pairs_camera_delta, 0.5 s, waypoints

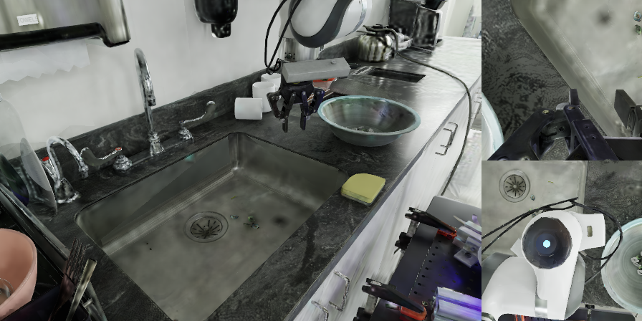R 134 -87 778, 4 85 53, -98 14 -15, 39. Camera 572, -3 -85 -52

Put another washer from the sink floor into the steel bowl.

position x=-147 y=+164 z=+26 rotation rx=+0.3 ry=+20.9 rz=+12.7 grip=+1
